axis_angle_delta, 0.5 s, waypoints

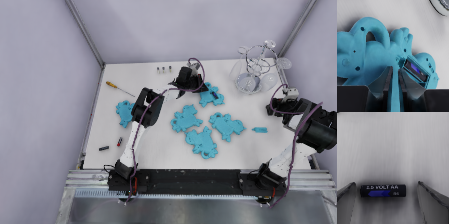R 396 -449 22, 88 8 -46, 9 -100 0, 70. L 499 -83 46, 46 -77 -44, -41 -63 66, 7. Camera -152 50 934, 48 8 -87, 4 -100 -6

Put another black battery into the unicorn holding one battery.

right position: -0.1 0.1 -0.1; rotation: 0.58 0.66 0.47 0.2; gripper: 3.0
left position: -0.9 0.7 -2.8; rotation: 0.64 0.77 0.00 4.6; gripper: 0.7
